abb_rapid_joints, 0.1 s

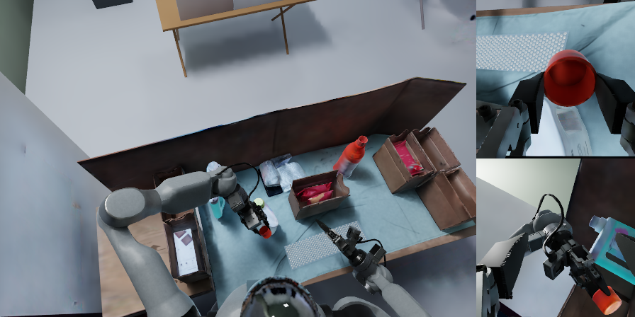R joints -113 30 34 107 108 -1 -67, 311 -232 284, 63 70 35, 50 -2 -87, 75. L joints 135 62 -83 -98 -39 -33 49, 316 -35 195, -45 -50 -74, -40 86 -33, 42. Camera 57 55 1307, 47 0 -88, -5 -100 -2
T_ROB_R: MoveAbsJ [-113.5,29.5,33.6,107.0,108.1,-1.5,-67.3], vmax, fine, tool0;
T_ROB_R: g_MoveTo 75.1;
T_ROB_L: MoveAbsJ [135.0,62.1,-82.9,-97.9,-38.6,-33.1,49.3], vmax, fine, tool0;
T_ROB_L: g_MoveTo 41.7;

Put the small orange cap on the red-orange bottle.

T_ROB_R: MoveAbsJ [-113.5,29.5,33.5,107.1,108.1,-1.6,-67.3], vmax, fine, tool0;
T_ROB_L: MoveAbsJ [142.3,56.9,-89.4,-95.3,-47.5,-33.7,46.1], vmax, fine, tool0;
T_ROB_L: g_MoveTo 0.2;
